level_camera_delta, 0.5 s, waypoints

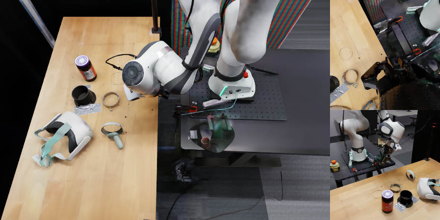R -33 797 487, 18 91 37, 88 2 -47, 46. Camera 904, -1 89 45, 100 1 0

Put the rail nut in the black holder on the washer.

R649549484513489492499
